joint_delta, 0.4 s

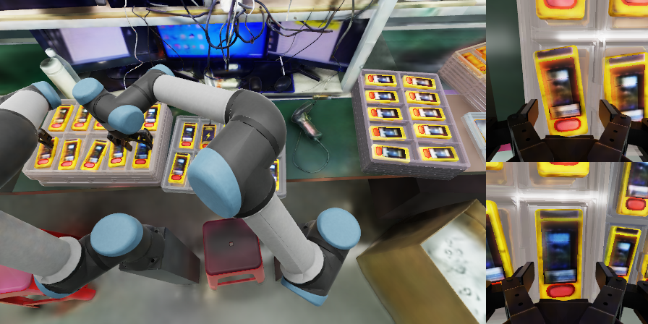R joints -127 -53 71 -102 -94 54, 328 324 135, 0 -13 -99, -1 -99 13, 68. L joints -147 -83 114 -121 -90 35, 339 682 143, 0 0 -100, -3 -100 0, 68. Camera -171 -40 925, 48 -1 -88, -3 -100 0

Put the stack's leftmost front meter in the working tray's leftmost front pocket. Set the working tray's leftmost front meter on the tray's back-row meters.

R457348737377524508499
